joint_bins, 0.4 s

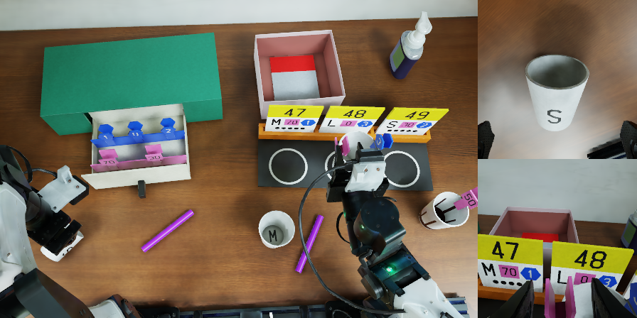R joints 25 44 12 21 25 0, 300 -191 194, 99 -1 -17, 1 -100 8, 37. L joints 32 84 59 -66 -4 70, 194 390 104, -5 6 -100, -58 -81 -2, 84. Camera 26 38 897, 35 -2 -93, -4 -100 1

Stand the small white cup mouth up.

128 128 128 128 128 128 99 125 134 128 128 123 132 221
